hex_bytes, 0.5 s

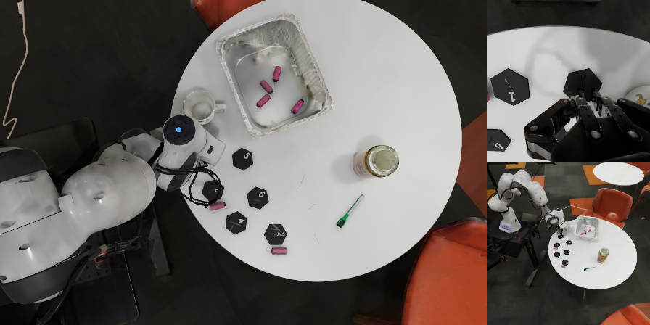R -133 1177 151, 2 100 1, -28 0 96, 19. Camera 1207, 0 100 9, 100 0 0

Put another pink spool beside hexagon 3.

4E59373957FC7FF6748BD
